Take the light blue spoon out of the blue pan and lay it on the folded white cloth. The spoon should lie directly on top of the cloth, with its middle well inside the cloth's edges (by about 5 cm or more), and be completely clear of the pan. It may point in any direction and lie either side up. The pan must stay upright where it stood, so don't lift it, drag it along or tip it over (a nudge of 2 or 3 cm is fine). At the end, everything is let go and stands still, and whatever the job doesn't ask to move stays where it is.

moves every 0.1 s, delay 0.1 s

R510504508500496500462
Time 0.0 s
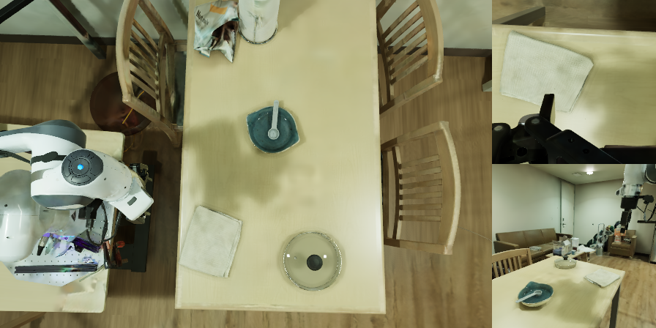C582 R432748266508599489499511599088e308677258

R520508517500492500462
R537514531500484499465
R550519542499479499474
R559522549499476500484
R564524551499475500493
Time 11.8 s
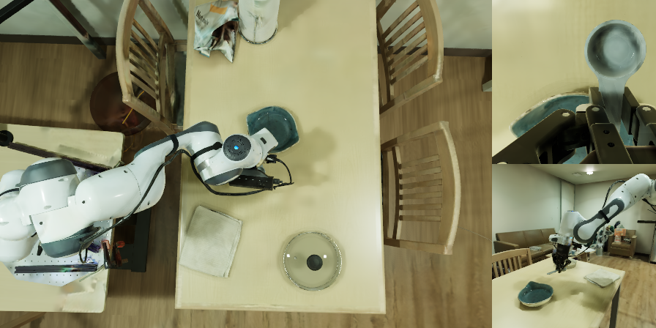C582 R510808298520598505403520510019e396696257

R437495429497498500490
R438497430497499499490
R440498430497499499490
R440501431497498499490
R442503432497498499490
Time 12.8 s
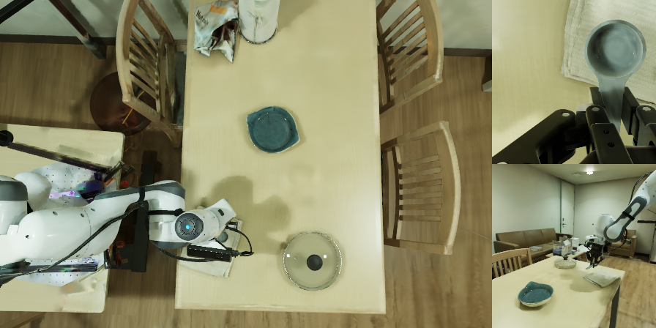C582 R479813244519598499402519509019e374680246

R459531454
R469533470
R478534482
R486530493499497499490
R491526498499497499490
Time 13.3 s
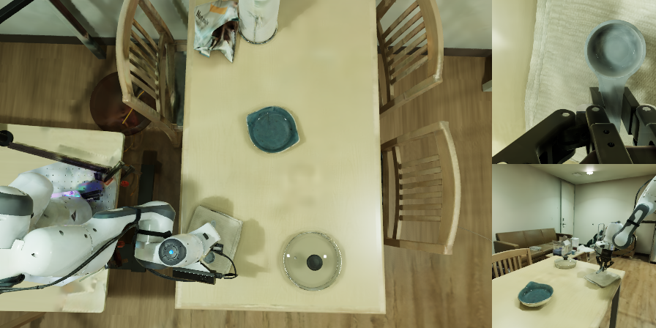C582 R468824227519598497402519510019e375681241

R494518501499497498490
R496512503
R497506504
R497502504
R497500503
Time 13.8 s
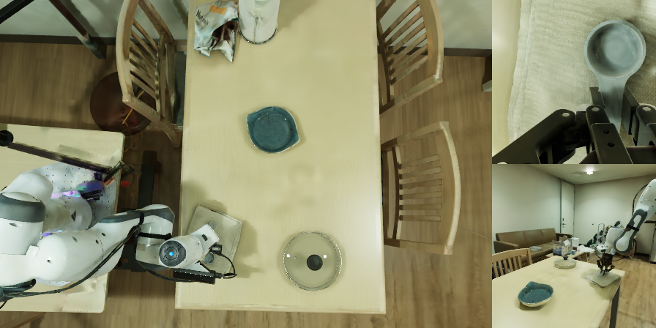C582 R467831227519598497402519508019e379684238

R497499503
R496499503499499499532
R495500503500500499532
R495500503500501499531
R495499502500501500522
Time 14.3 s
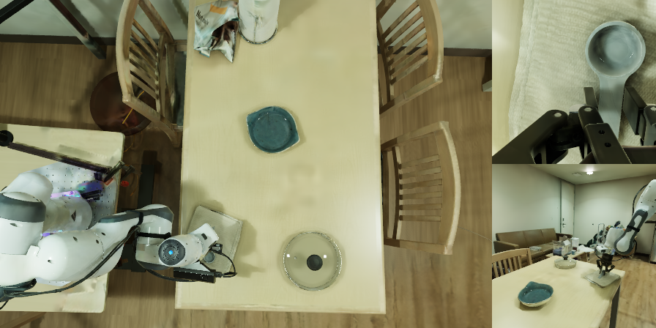C582 R467831227520598497402520507033e379684238

R496499501500500500514
R498498500500500500505
R499497499
R499497499
R499497499
R499498499
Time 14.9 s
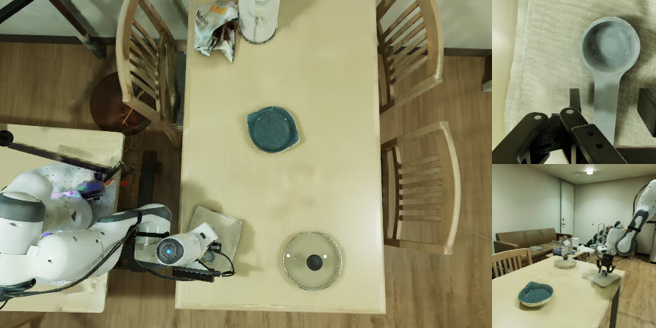C582 R466831228520598497402520507050e379684238

hold
hold
hold
R498490502500500500538
R496480502500500500538
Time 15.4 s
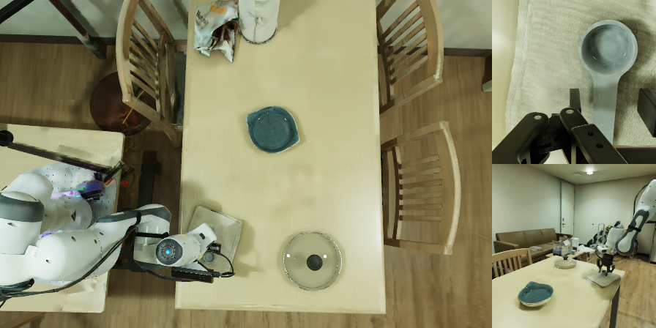C582 R466830227520598497402521507052e377683239

R491458502500500501535
R485441502500500501526
R482427502500499501517
R478421502499499501508
R478429503
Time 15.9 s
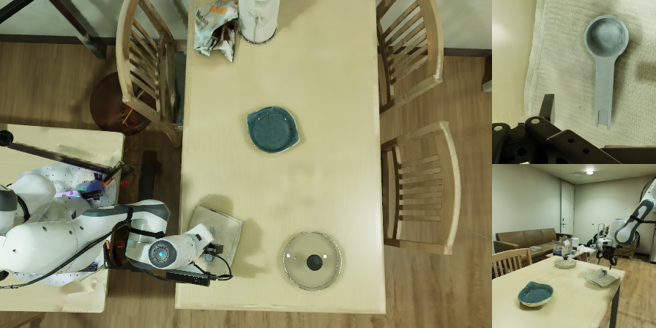C582 R465815228521598497403521509088e366677245

R480439505
R485462505
R491480506
R496494506502498501500
R499501507503498501500
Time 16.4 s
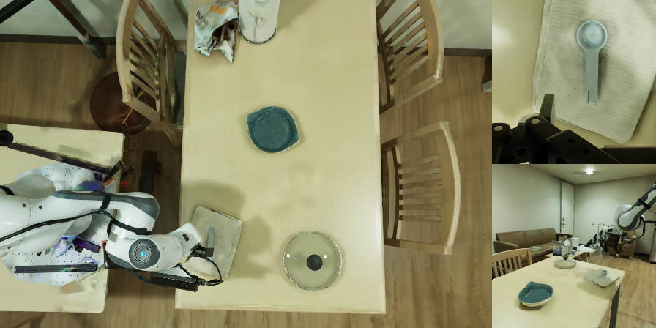C582 R459796227521598494403521509088e349672257

R502502507503498501500
R503501507503498500500
R504500506503498500500
R504500505
R504499503
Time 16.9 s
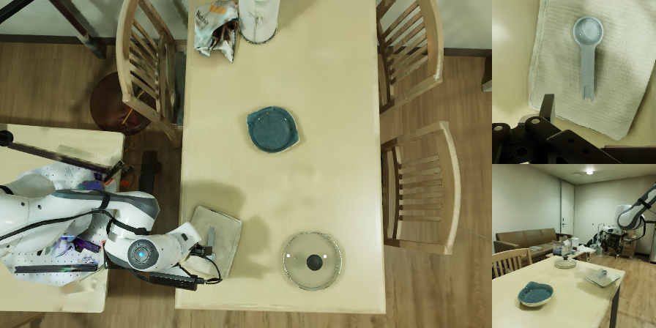C582 R458796228520598496402520507088e349672257

R504499501
R504499500
R503500499
R502500499
hold
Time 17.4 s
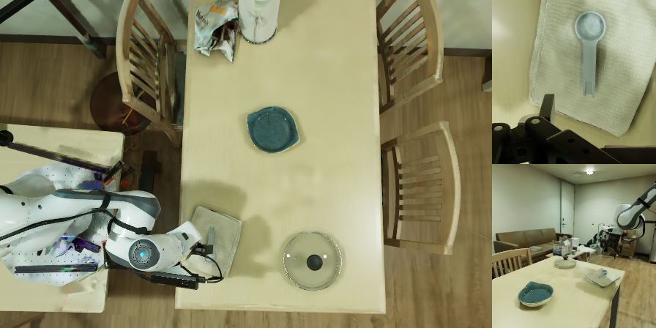C582 R459796229520598497402520507088e349672257

hold
hold
hold
hold
hold
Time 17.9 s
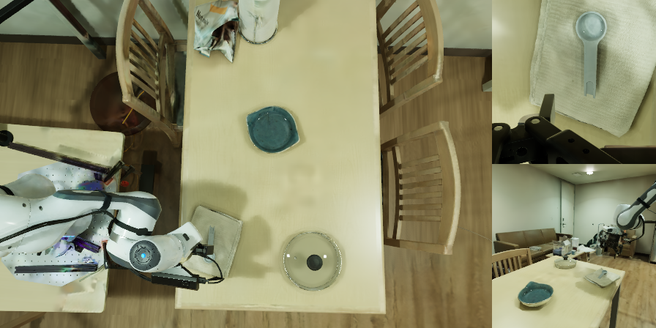C582 R459796229520598497402520507088e349672257

hold
hold
hold
hold
hold
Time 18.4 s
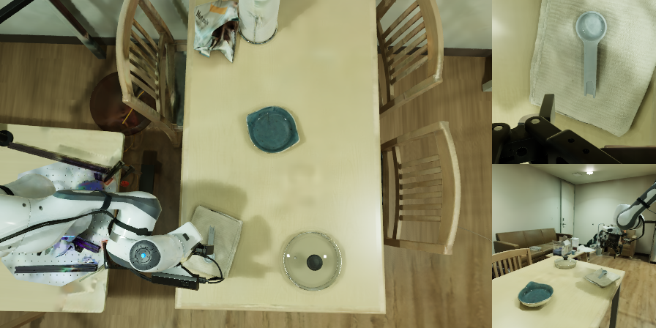C582 R459796229520598497402520507088e349672257

hold
hold
hold
hold
hold
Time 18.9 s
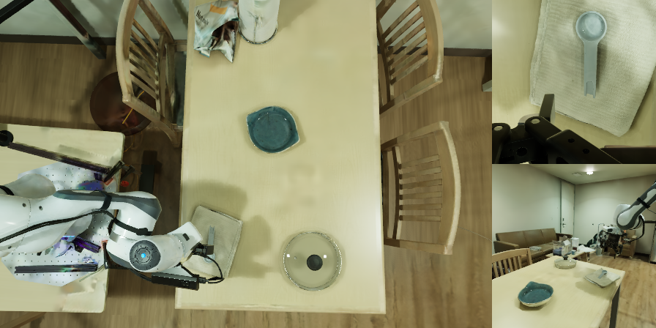C582 R459796229520598497402520507088e349672257

done
